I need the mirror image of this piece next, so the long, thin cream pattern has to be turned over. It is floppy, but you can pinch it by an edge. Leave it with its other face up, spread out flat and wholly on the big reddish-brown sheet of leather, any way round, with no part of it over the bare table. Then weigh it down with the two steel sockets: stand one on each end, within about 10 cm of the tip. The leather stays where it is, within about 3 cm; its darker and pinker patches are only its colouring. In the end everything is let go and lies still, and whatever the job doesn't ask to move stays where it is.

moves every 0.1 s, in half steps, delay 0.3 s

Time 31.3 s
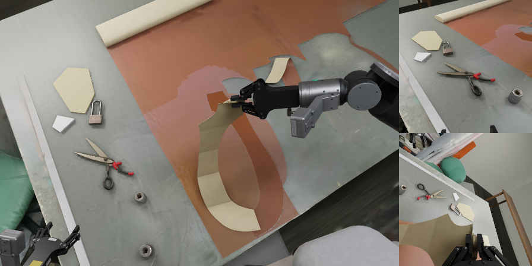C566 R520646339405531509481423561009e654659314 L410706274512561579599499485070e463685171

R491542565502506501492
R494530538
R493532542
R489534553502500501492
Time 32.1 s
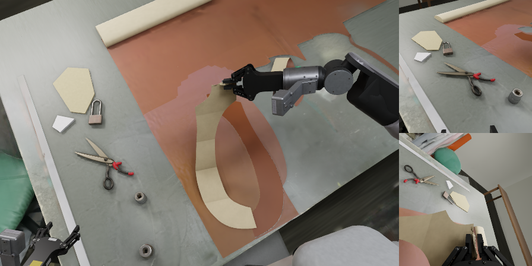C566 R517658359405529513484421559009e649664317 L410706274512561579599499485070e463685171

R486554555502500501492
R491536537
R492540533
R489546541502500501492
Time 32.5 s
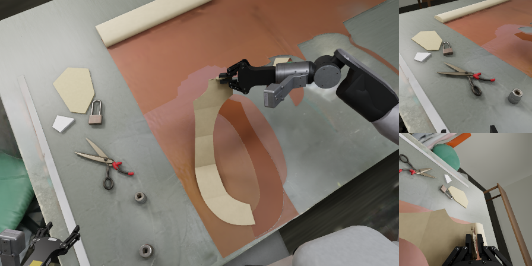C566 R515665368405528513484419557009e644668319 L410706274512561579599499485070e463685171

R488560551
R493540531500502500492
R493538531
R489548541502500501492
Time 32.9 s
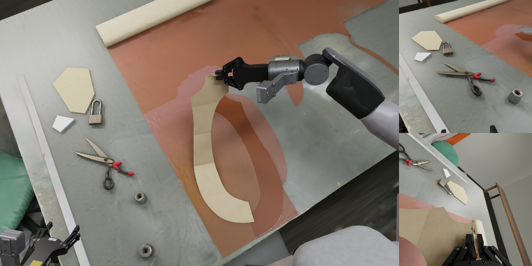C566 R513672375405528514484419556009e640670320 L410706274512561579599499485070e463685171

R488562551
R491542531
R493542525e470524502
R491554531502500501492e463528501
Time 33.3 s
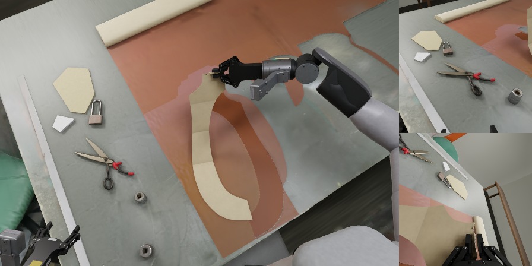C566 R511682384405527514485418555009e634674321 L410706274512561579599499485070e463685171

R491570537
R494546523
R496548516
R495562513
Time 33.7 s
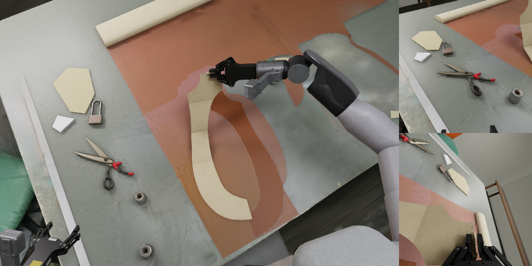C566 R509692390405527515485417554009e628677322 L410706274512561579599499485070e463685171

R496578516501500498492
R498554510
R497542508
R498538506
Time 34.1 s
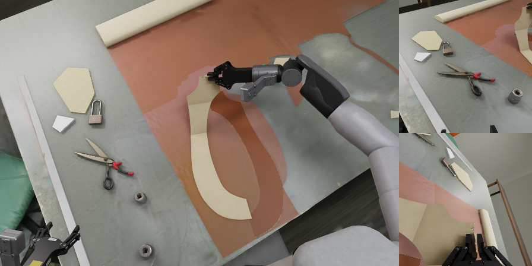C566 R508703393405527515485417554009e622680321 L410706274512561579599499485070e463685171

R499542504
R499534504
R499528502
R499522502
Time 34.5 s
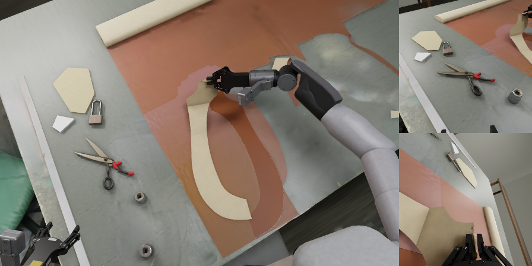C566 R508709394405527515485417553009e619682321 L410706274512561579599499485070e463685171

R499520502
R499518502
R499518502
R499518502
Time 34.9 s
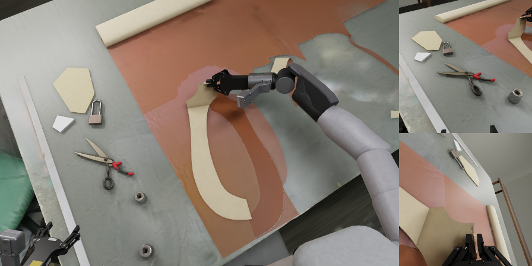C566 R508714395405527515485417554009e616683321 L410706274512561579599499485070e463685171

R500516500
R501512498
R501506498
R501504498
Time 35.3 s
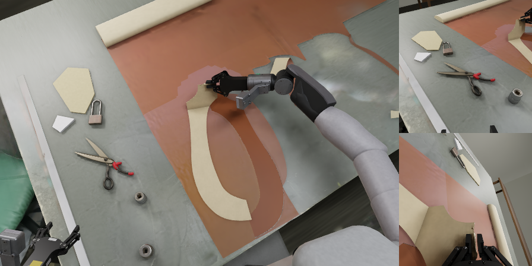C566 R508716396405527515485417554009e614684321 L410706274512561579599499485070e463685171

R501504498
hold
hold
hold
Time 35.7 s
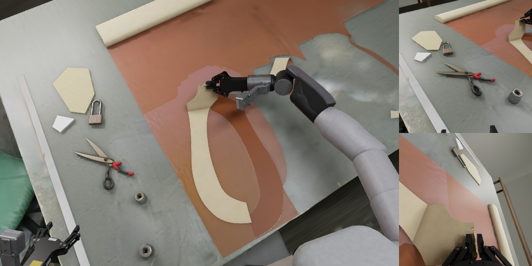C566 R508717396405527515485417554009e614684320 L410706274512561579599499485070e463685171

hold
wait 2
R500500500502500501538 L527512508504504500495
R500500500502500501538 L553524517509508499495
R500500500500500500529 L565532520510508497500
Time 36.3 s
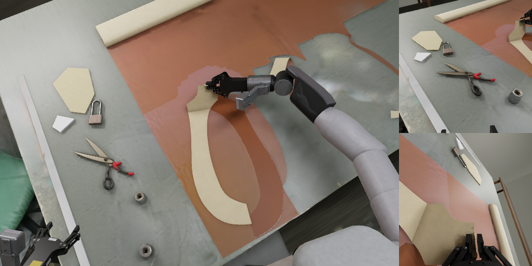C566 R508717395405527515485417554009e614684320 L410706274512561579599499485070e463686170

R500498500500500500510 L542520513505506498500e515494482
R511488500 L544518514507506498500e512488479
R524478498 L554530516507508498500
R533474497 L568538517508510496500
